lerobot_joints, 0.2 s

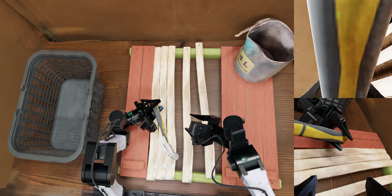R joints 19 70 51 -16 -37 -49, 301 -37 244, 43 78 -45, 88 -27 38, 53. L joints -1 111 36 71 60 64, 387 90 154, 47 -88 -3, -45 -21 -87, 38. Camera 156 7 1128, 26 13 -96, 4 -99 -13
{"right_j1.pos": 18.9, "right_j2.pos": 69.7, "right_j3.pos": 50.6, "right_j4.pos": -16.4, "right_j5.pos": -36.9, "right_j6.pos": -49.2, "right_grip.pos": 52, "left_j1.pos": -1.1, "left_j2.pos": 110.9, "left_j3.pos": 35.6, "left_j4.pos": 71.3, "left_j5.pos": 60.5, "left_j6.pos": 63.6, "left_grip.pos": 37}

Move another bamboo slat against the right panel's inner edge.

{"right_j1.pos": 19.7, "right_j2.pos": 75.4, "right_j3.pos": 53.5, "right_j4.pos": -20.0, "right_j5.pos": -26.1, "right_j6.pos": -35.1, "right_grip.pos": 53, "left_j1.pos": -0.7, "left_j2.pos": 109.2, "left_j3.pos": 35.6, "left_j4.pos": 71.8, "left_j5.pos": 61.0, "left_j6.pos": 61.0, "left_grip.pos": 0}
